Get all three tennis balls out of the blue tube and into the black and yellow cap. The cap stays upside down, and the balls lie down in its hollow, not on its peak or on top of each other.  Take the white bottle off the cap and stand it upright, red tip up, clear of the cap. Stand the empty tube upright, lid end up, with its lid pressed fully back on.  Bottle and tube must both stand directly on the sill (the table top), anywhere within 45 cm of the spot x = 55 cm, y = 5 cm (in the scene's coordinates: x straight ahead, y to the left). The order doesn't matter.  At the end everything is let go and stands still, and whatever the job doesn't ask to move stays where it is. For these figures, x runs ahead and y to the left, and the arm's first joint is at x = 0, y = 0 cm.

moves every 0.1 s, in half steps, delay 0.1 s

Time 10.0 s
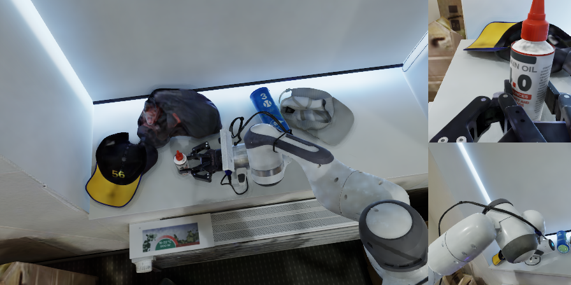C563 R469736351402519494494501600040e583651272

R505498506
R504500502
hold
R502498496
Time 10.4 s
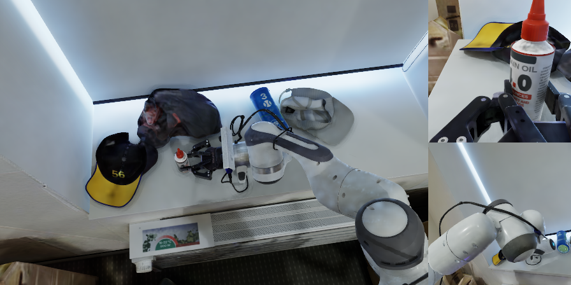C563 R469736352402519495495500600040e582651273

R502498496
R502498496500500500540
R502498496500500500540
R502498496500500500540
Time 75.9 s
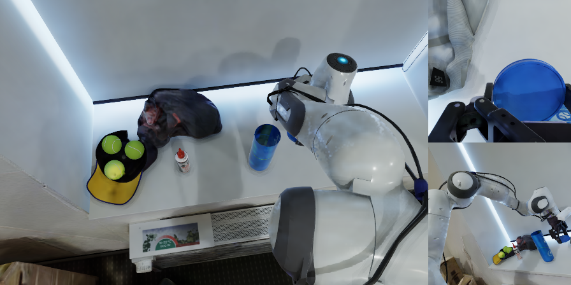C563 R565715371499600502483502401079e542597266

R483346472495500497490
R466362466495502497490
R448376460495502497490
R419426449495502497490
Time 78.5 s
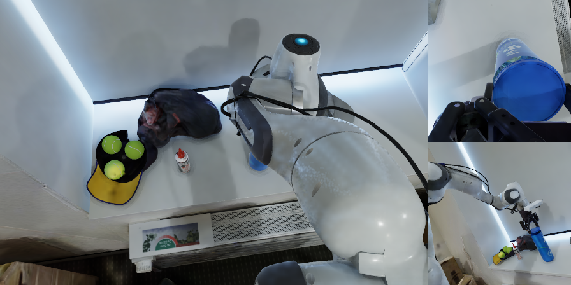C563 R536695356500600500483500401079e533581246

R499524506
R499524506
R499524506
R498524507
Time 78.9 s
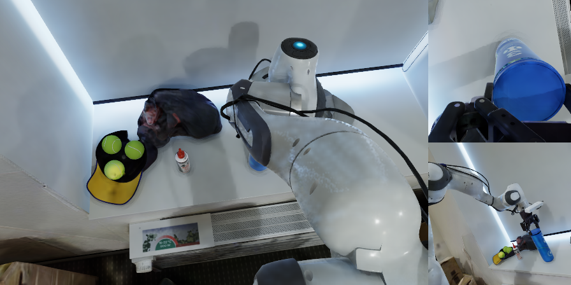C563 R536697356501600500483500401079e533581247

R498524507
R498530504
R498534501
R497538500
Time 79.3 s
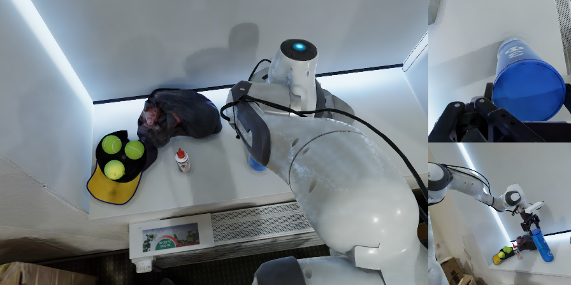C563 R536697357501600501483502401079e533582247

R497542500
R497546500
R497550500
R497550500
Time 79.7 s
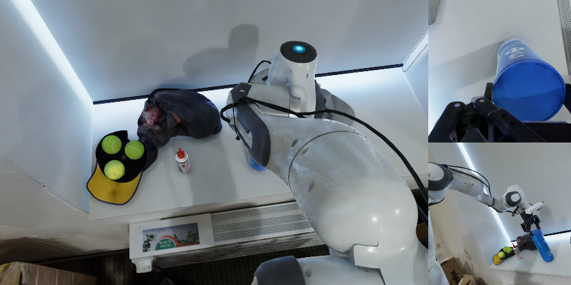C563 R536699357501600502483502401079e533582247

R497550500
R496550498
R496550498
R496538498
R496526498
R496516498
R496506498
R496506498
R496506498
R496506498
R496506498
R496506498
R497506500
R497506500
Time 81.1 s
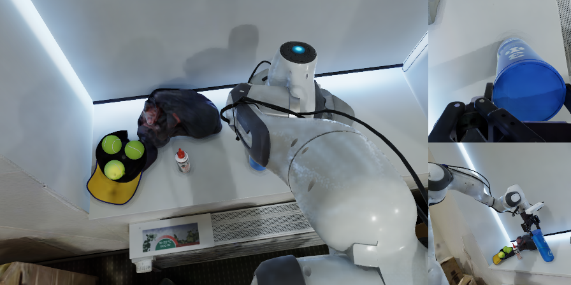C563 R536698356501600501484501401079e533582248

R498506501
R500506503
R501506502
R501506502
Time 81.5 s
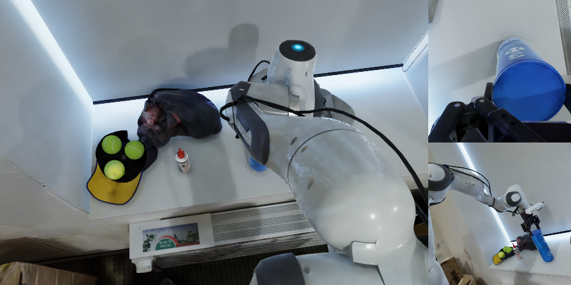C563 R536698357501600500483500401079e533582248

R500506500
R500506500
R500506500
R500504500500500500514
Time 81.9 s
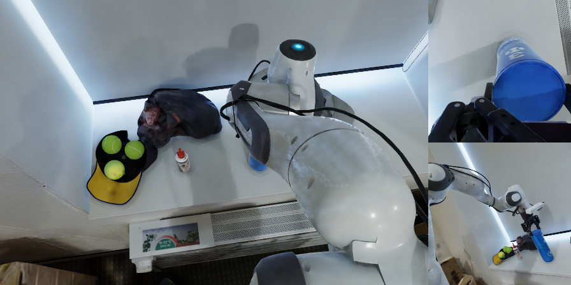C563 R536698357501600500483500401079e533582248

R500504500500500500509
R500502500500500500509
R500498500501500502506
R501470504
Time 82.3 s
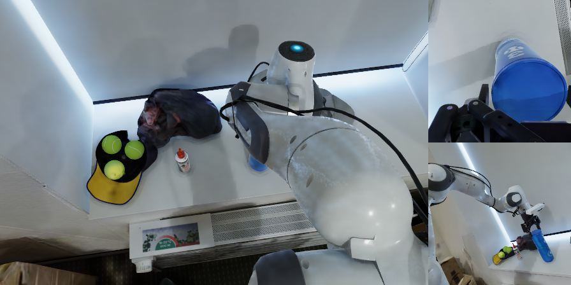C563 R536701356501600498484498401087e533583249

R502442506
R503406495
R504378482
R506366462
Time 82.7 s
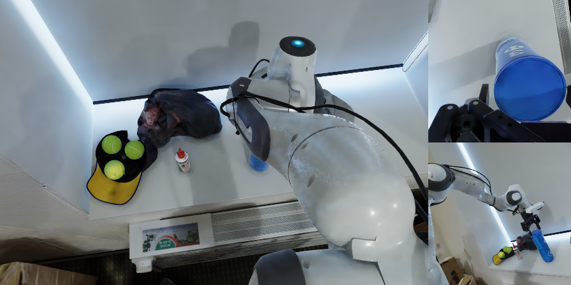C563 R536695356500600498483498401087e533581247

R509366447
R509390447
R509414450
R506448459
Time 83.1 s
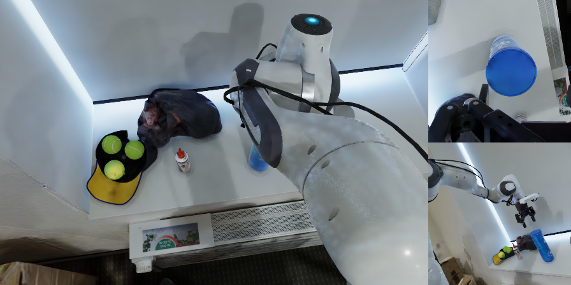C563 R537678352499600498483498401087e534578239

R505470471
R504484479
R505486483
R504486486
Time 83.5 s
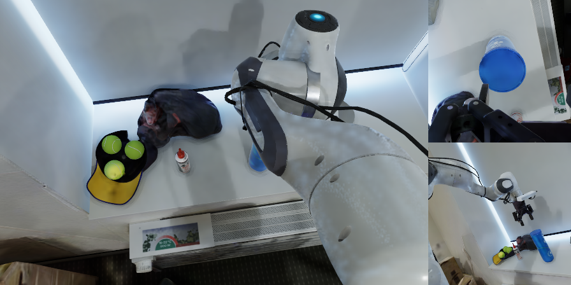C563 R537677349499600498483498401087e534576235

R504484489
R503484490
R502486493
R502492496
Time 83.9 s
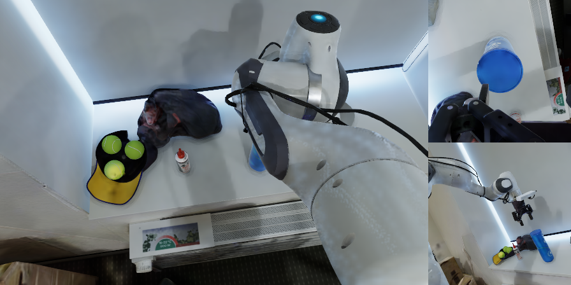C563 R537675348500600499483499401087e534576234

hold
R500504503
R499506506
R499504506
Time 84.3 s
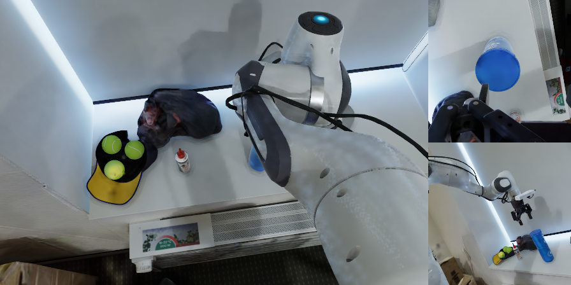C563 R537675347500600500484500401087e534575232

R499502506
R499502506
R501502504
R501502504
R501502504
R501502504
R501502504
R501500504
R501500504
R501498504
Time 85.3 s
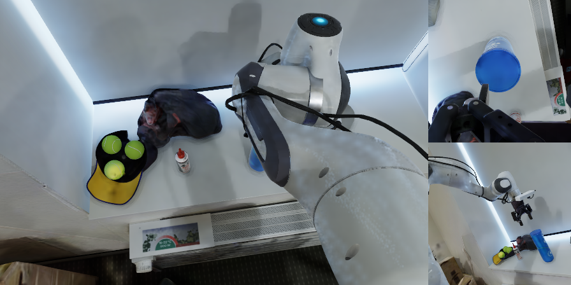C563 R537675348500600500483500401087e534575232

R501498504
hold
hold
hold
hold
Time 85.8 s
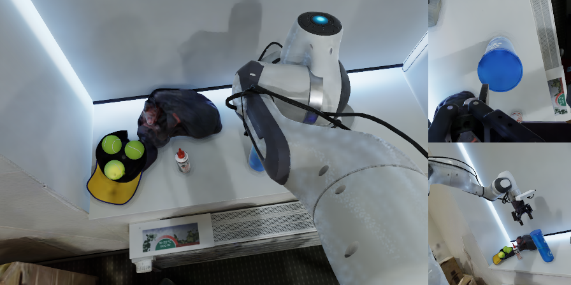C563 R537675348500600501483500401087e534575233

hold
hold
hold
hold
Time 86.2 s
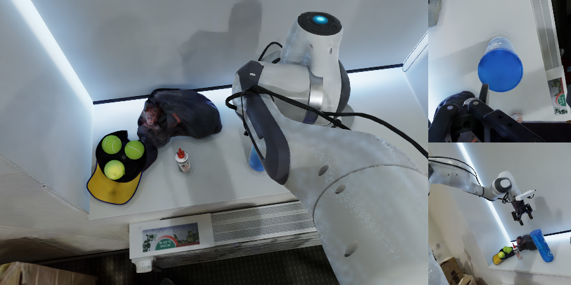C563 R537675348500600501483500401087e534575233

hold
hold
hold
hold
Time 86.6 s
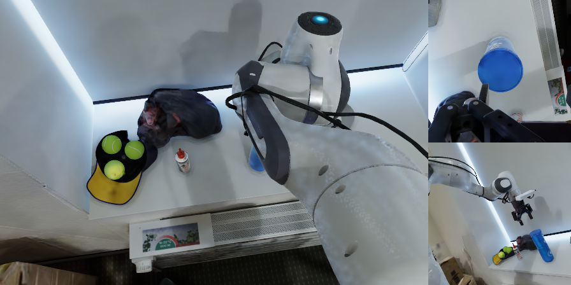C563 R537675348500600501483500401087e534575233

hold
hold
hold
hold
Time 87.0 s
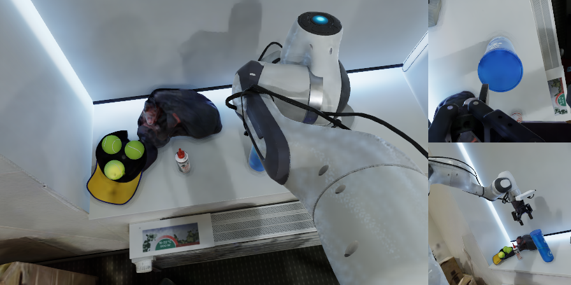C563 R537675348500600500483500401087e534575233

done
